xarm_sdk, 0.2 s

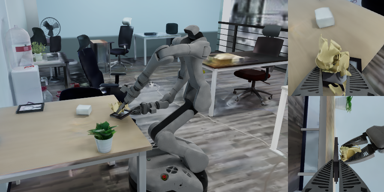R 292 -139 7, 98 21 0, 0 0 100, 15. L 382 -112 50, 45 -38 -81, -65 -76 0, 80. Base. Camera 832 1706 846, -32 -88 -34, -94 34 0
right.set_servo_cartesian([292.4, -138.7, 6.9, 90.0, 0.1, 101.9])
right.set_gripper_position(108)
left.set_servo_cartesian([381.9, -111.8, 49.5, 180.0, -35.8, -40.3])
left.set_gripper_position(569)
base.move(0.0, 0.0, 0.0)

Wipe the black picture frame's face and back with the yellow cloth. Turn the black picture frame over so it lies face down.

right.set_servo_cartesian([292.4, -138.9, 7.1, 90.1, 0.1, 101.9])
right.set_gripper_position(0)
left.set_servo_cartesian([393.8, -107.7, 48.2, 180.3, -35.9, -40.2])
left.set_gripper_position(543)
base.move(-0.2, 0.0, 0.0)
